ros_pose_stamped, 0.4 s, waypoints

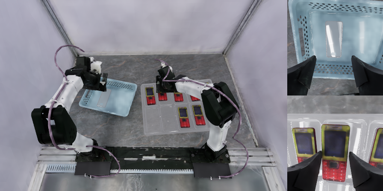R 395 -75 48, 55 14 -82, 8 -99 -11, 57. L 351 310 137, 48 -9 -87, -18 -98 0, 80. Camera -111 18 857, 50 3 -87, 1 -100 -3
right_pose: {position: {x: 0.3946, y: -0.0751, z: 0.0479}, orientation: {x: -0.954, y: -0.024, z: -0.291, w: 0.066}}
right_gripper: {position: 0.0568}
left_pose: {position: {x: 0.3508, y: 0.3100, z: 0.1374}, orientation: {x: 0.964, y: -0.087, z: 0.250, w: 0.023}}
left_gripper: {position: 0.0796}

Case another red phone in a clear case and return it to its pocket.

right_pose: {position: {x: 0.3924, y: -0.0786, z: 0.0645}, orientation: {x: -0.956, y: -0.018, z: -0.288, w: 0.057}}
right_gripper: {position: 0.0460}
left_pose: {position: {x: 0.3508, y: 0.3100, z: 0.1374}, orientation: {x: 0.964, y: -0.087, z: 0.250, w: 0.024}}
left_gripper: {position: 0.0801}
